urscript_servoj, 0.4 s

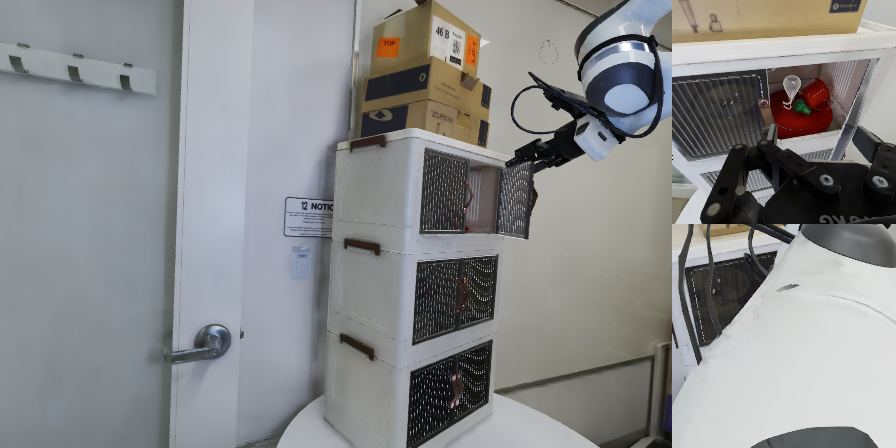R joints -22 -15 1 -131 107 169 69, 567 -260 753, 91 -15 -39, -17 -99 -1, 86. Camera 152 570 628, 82 -57 -4, -57 -82 5
servoj([-0.3892, -0.2667, 0.0150, -2.2892, 1.8688, 2.9553, 1.2120])
rq_move(2)

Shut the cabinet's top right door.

servoj([-0.3623, -0.2083, 0.0371, -2.2387, 1.8794, 2.8692, 1.1579])
rq_move(1)
